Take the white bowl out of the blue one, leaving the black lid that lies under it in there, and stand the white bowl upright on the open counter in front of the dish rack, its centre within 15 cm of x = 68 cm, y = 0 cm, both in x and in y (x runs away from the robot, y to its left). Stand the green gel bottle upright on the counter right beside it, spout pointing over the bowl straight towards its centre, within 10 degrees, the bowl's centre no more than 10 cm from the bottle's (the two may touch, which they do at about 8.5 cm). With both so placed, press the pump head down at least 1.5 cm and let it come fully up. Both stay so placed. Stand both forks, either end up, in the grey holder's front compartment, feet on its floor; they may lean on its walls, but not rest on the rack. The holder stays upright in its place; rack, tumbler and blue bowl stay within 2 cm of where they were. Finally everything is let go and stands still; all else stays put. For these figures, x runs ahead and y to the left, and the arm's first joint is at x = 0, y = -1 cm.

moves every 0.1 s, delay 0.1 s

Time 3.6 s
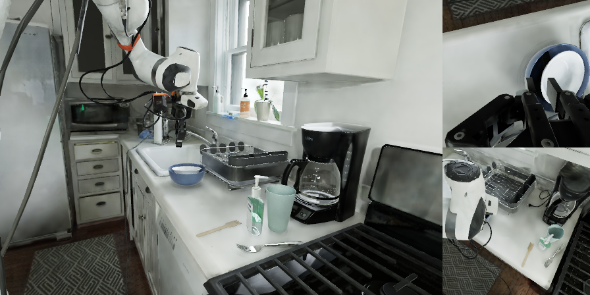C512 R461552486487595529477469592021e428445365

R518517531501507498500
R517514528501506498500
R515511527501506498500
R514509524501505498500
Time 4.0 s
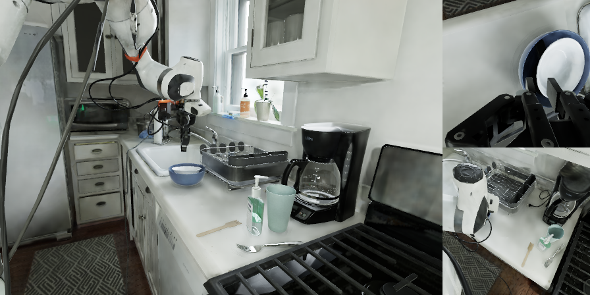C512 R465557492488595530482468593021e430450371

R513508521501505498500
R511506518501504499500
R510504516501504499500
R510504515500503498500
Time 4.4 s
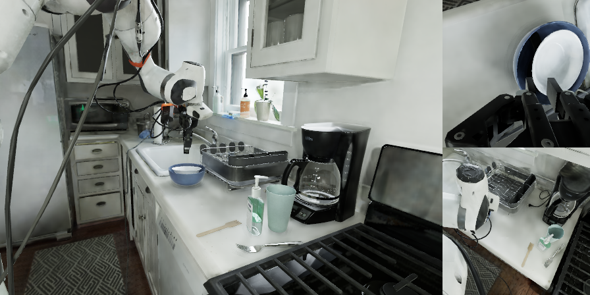C512 R467560496489594531485467593021e432453374

R510504515500503498500
R510504515500503498500
R508503513500503498500
R508502510500503498500
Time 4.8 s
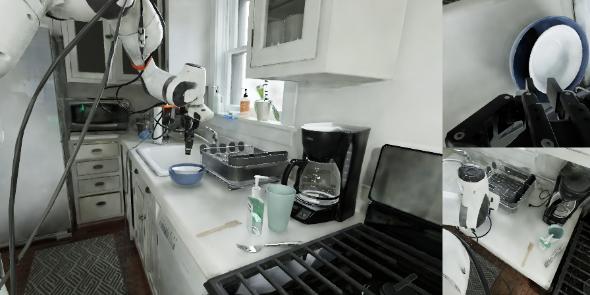C512 R468561498490594532486467593021e432455376

R506500508
R506499507
R506499506
R506499506
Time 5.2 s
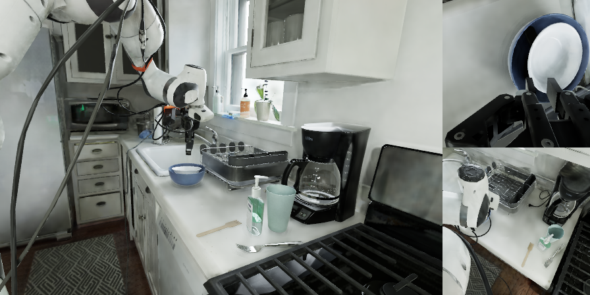C512 R469561499490594532487467594021e432456377

R505499505
R503500504
R501500502
hold
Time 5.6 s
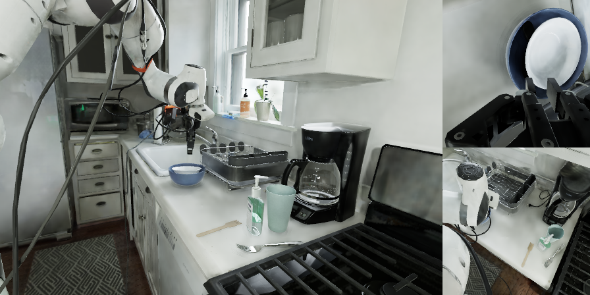C512 R470561500492594532488467594021e432456377

hold
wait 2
R498511500504500500500
R496522502508500500500
R493537501512499501500
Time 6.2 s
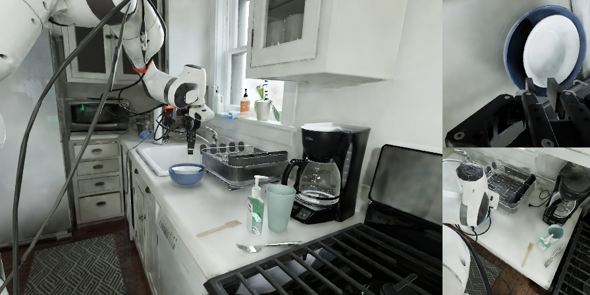C512 R471562502494594535488465593021e433458378

R489545499514498502500
R490544497513498502500
R492538498510498501500
R493529500508498501500
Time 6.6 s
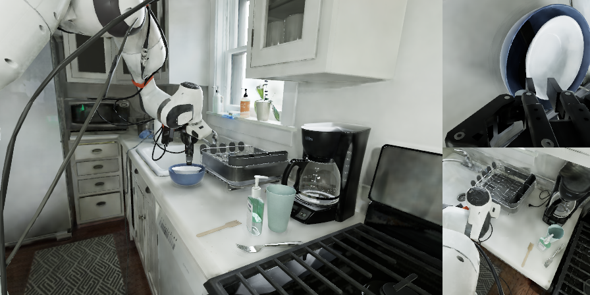C512 R468576503494589546489454588021e436462380

R493521502506498501500
R494514502504498501500
R496510502503498501500
R497507503502498501500
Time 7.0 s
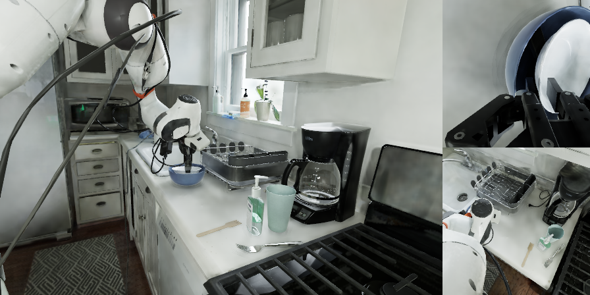C512 R467583504494587549489451586021e438466382

R498506505502498501500
R498506506502498501500
R498507507502498501500
R497508507502498501500
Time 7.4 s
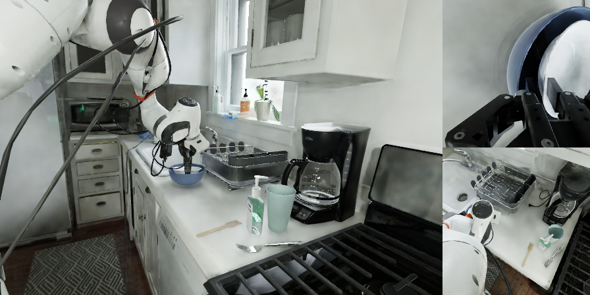C512 R467585505494587549489451586021e439467383

R497507507502498501500
R498504505502498501500
R498502504502498501500
R498500503502498500500
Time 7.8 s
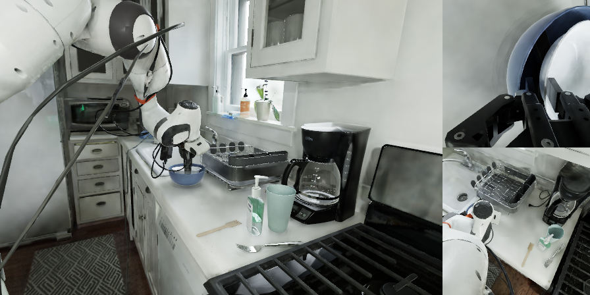C512 R467587506493587549489451586021e439469384

R498499502
R497498502
R497499502
R498499501
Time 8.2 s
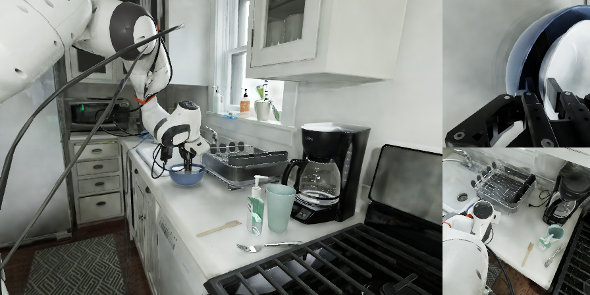C512 R467587506493587550488450586021e439469385

hold
hold
hold
hold
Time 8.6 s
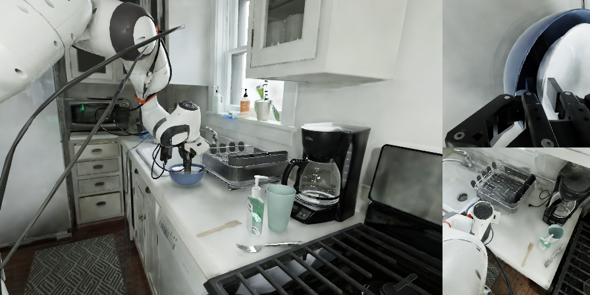C512 R466587507492586550487449585021e440469385

hold
hold
hold
hold
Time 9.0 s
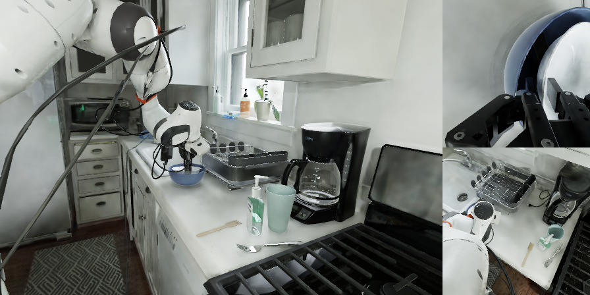C512 R466587507492586550487449585021e440469384

hold
R499500500500500500479
R499500500500500500479
R500500500500500500482
R500500499500500500492
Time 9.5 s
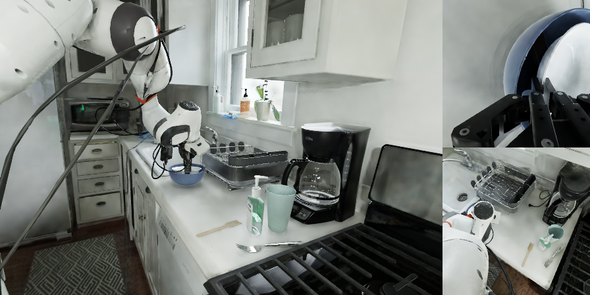C512 R466587507492586550487449585006e440469384

R500500499500500500495
R500500499500500500495
R500500499500500500495
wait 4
R499488498
R497475498
R496453495
R494434491
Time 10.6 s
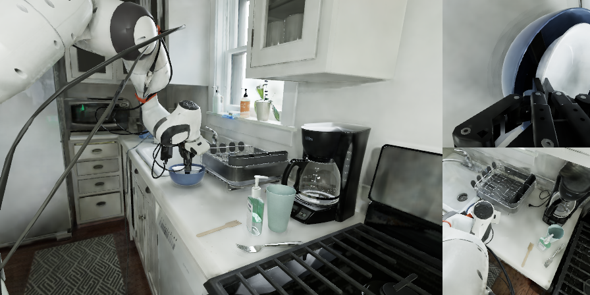C512 R467584508493585552487448584005e439467383

R497440475
R502453459499501502495
R507470448498501503495
R511485441499500502495
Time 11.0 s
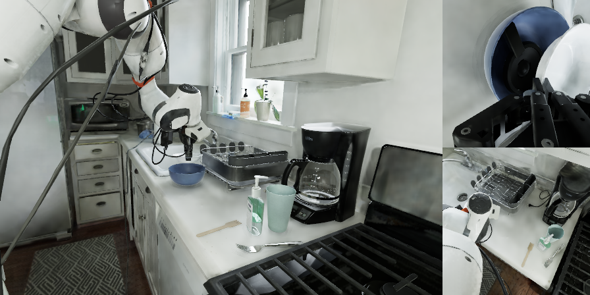C512 R468569504493584554488446583005e438459377

R513492440
R513495442500499501495
R513496444501499500495
R514496446502499500495
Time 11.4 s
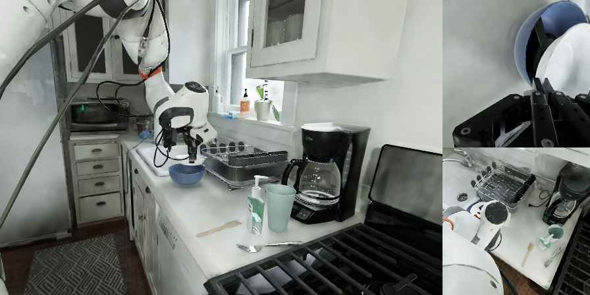C512 R474569489491583555489445582005e442453367

R514497447
R516498448502499499495
R517500449
R518501451502500499495
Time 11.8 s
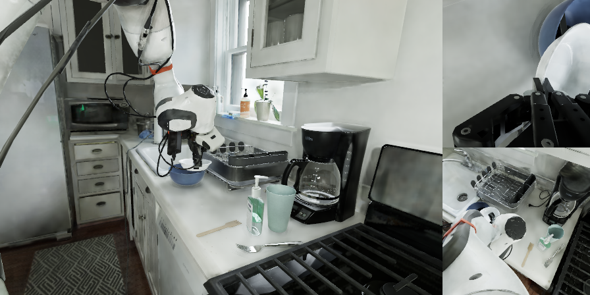C512 R480571475490581557489442581005e447450359

R519504452502500499495
R519506454502500499495
R520507456502499499495
R521509458502499499495
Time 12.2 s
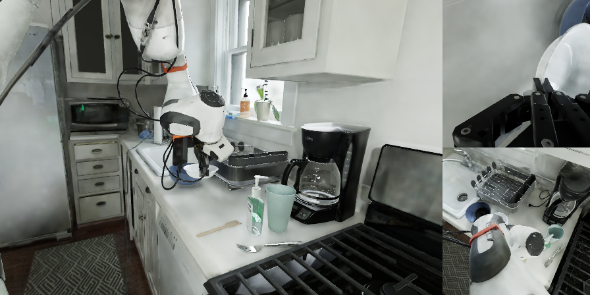C512 R487574461490580559489440579005e451449351

R521511460503499500495
R520513462503499501495
R519517465503499501495
R519520467503499502495
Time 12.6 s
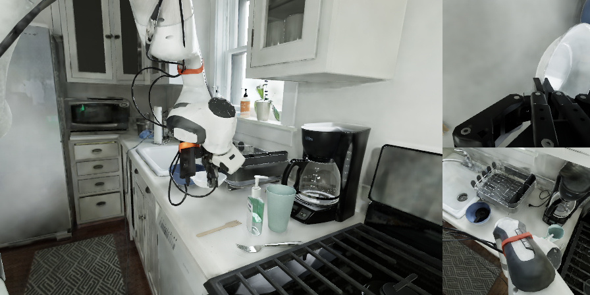C512 R495579448492579561488439578005e456450344

R515519473503498502495
R509522483503498502495
R503522491503498503495
R499521498503499503495
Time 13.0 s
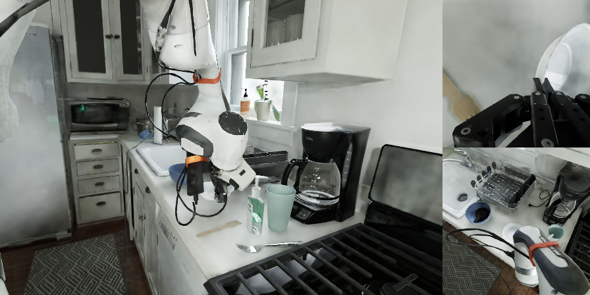C512 R500586440491578562488438577005e462453340

R500515503
R502512506
R505510506
R505509506
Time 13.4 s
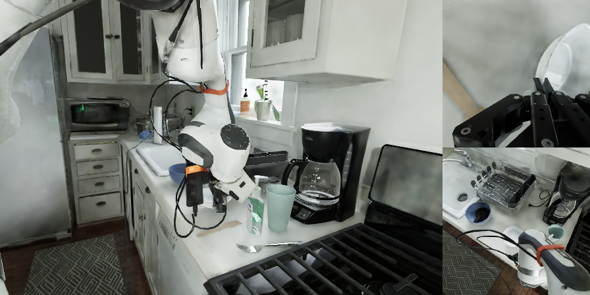C512 R498591439489577563488436576005e466457338

R505509506
R505509506
R505509505
R504509505
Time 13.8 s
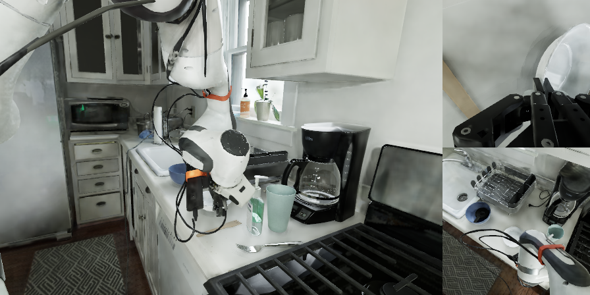C512 R499595439489577563488436576005e468460338

R504506505
R504503505
R505500505
R504500504
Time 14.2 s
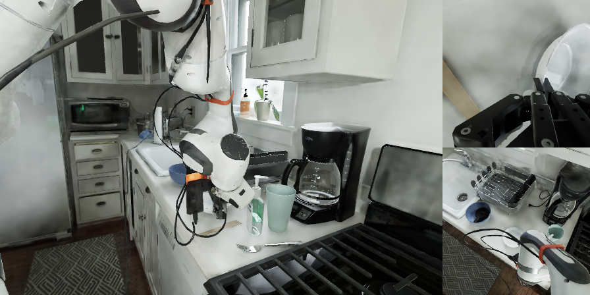C512 R499596439489577563488436576005e470461338

R504500503
R502500502
hold
hold
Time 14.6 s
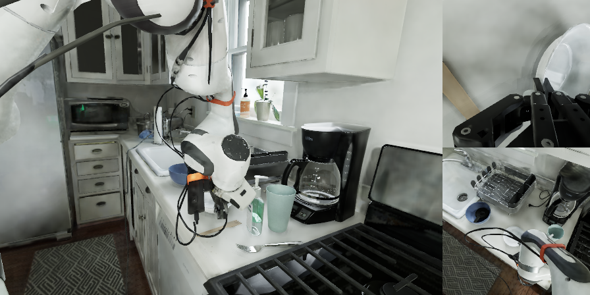C512 R500596440490576564489435576005e470462338

hold
hold
R500499500499500499523
R500500500499500499523
R499500500499500500521
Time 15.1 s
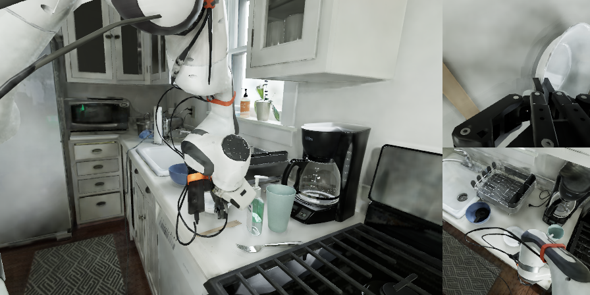C512 R500596440490576564489435576016e470462339

R499500499499500500512
hold
hold
R500500498
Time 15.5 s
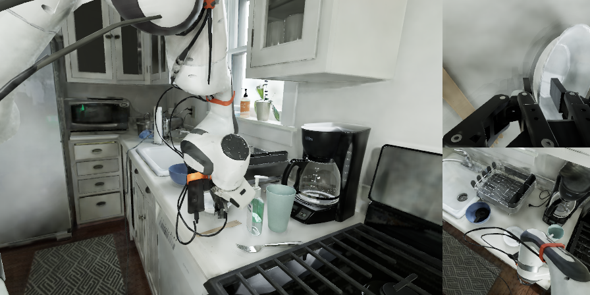C512 R500596441490576564488436576028e470462339

R501500498
hold
hold
hold
hold
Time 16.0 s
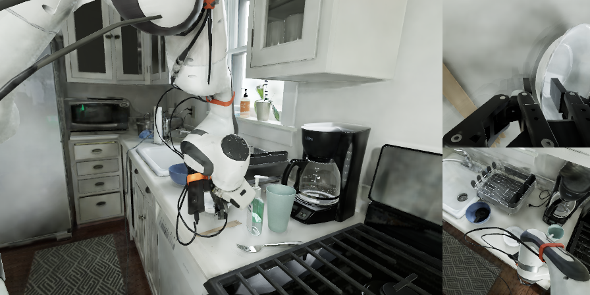C512 R500596440490577563488436576028e470462339

R501488491
R502478483
R505458479494499499536
R506442477489498498536
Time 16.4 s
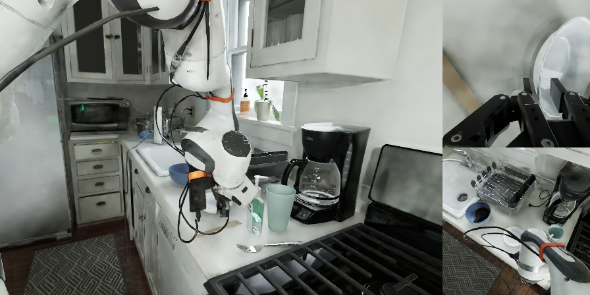C512 R503592439492577563489437577031e465457340

R507429480482497496533
R504422483478497495524
R504423483475498494515
R506428479474499494506
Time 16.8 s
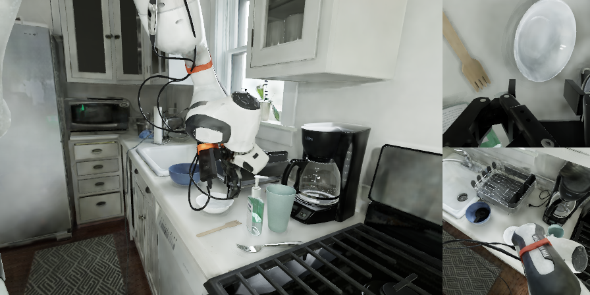C512 R509570437496587548483452586065e448444343

R516441471473499495500
R526452466473500496500
R534472464476500497500
R536488466480500498500
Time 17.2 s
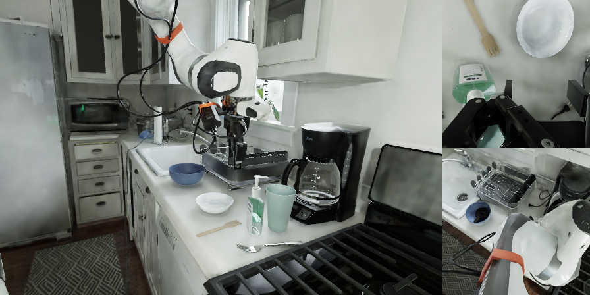C512 R515549431503597525480476595064e434437342

R532501471483499499500
R527508476485498500500
R519512484488498501500
R516514488490498502500
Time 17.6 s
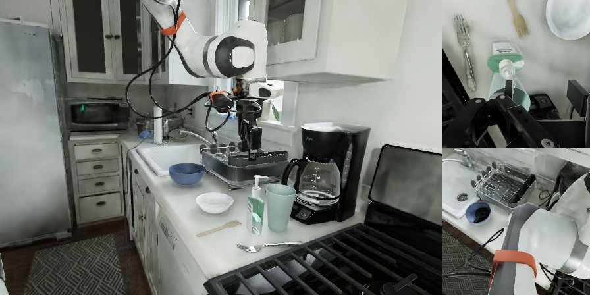C512 R523544423507599513480488597064e434437341

R515514489491498502500
R514514489491498502500
R513514489492498502500
R512515489492498502500
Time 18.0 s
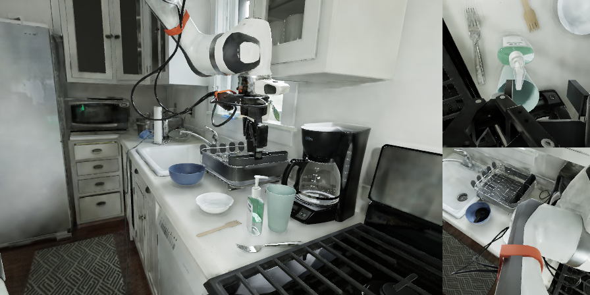C512 R526544422508599509480493598064e436437342

R512515489492499502500
R512515489492499502500
R510515491493499502500
R508516493494498503500
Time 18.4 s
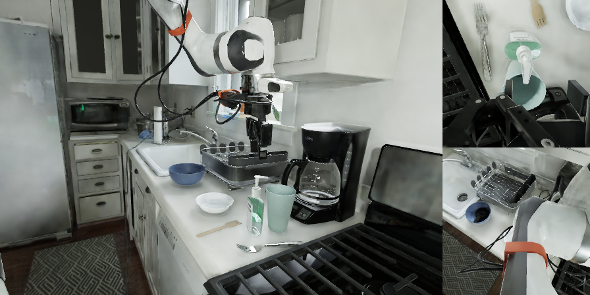C512 R529543420509599506480496598064e437438343

R505516494495498503500
R504516494495498503500
R504517494495498503500
R503517493495498503500
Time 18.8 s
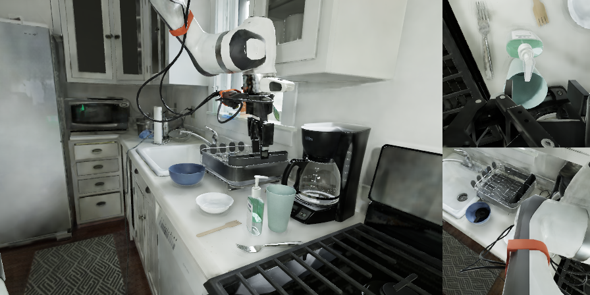C512 R529543419509600504480498598064e438439343

R504515495496498502500
R503510497
R503504499
hold
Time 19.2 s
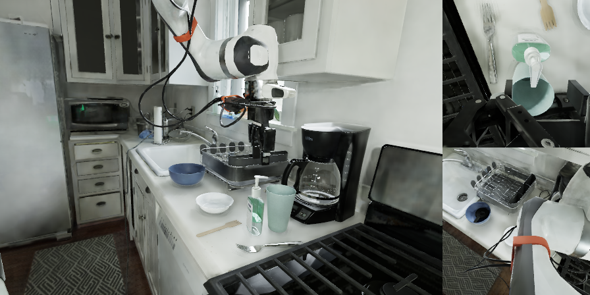C512 R530548418507600501479501598064e440440344

R500497499
R499497499
R498498499
R497499499
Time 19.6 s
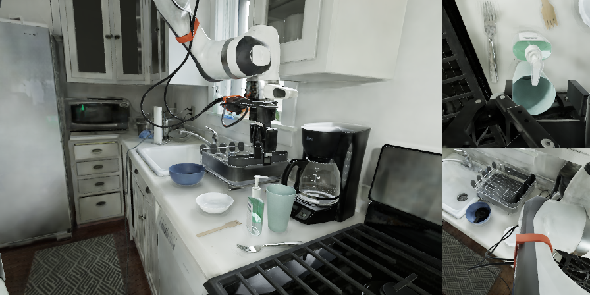C512 R531547418507600501479501598064e441440345

R497499499
R497499499
R498499498
R498499498
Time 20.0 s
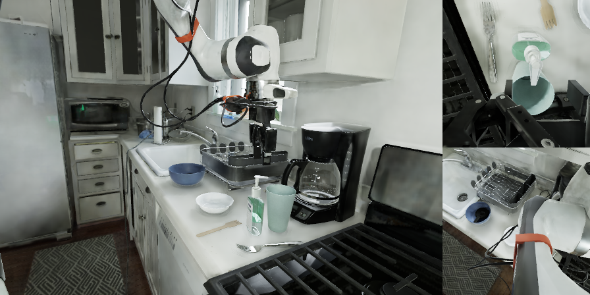C512 R531547419507600501479501598064e441440345

R498499498
R495511498500502503486
R492523498499504506486
R492537499499505507489
R494546502500506506500
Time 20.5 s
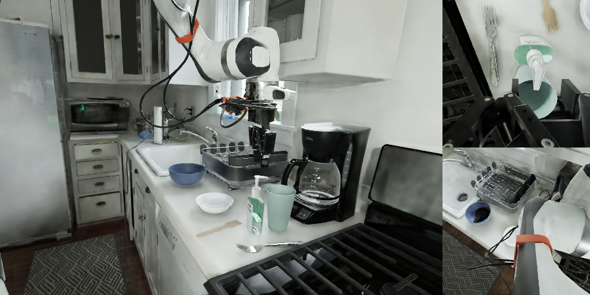C512 R529550417504600499479502598050e442441345

R497540505501506505500
R500537507502505503500
R503533509503505501500
R505530509504504500500
